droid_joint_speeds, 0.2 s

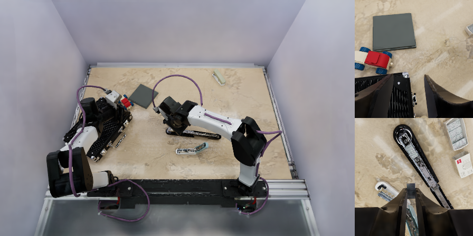R joints 51 108 85 -49 6 -1, 259 -8 96, 26 18 -95, 77 -63 9, 11. L joints 10 77 35 10 44 22, 357 261 131, 73 -56 -39, -61 -79 1, 49. Camera -135 4 957, 47 0 -88, 0 -100 0

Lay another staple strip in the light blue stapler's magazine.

[0.26, -0.11, -0.12, -0.26, -0.25, -0.90, 0.93, 0.00, 0.00, 0.00, 0.00, 0.00, 0.00, 0.44]
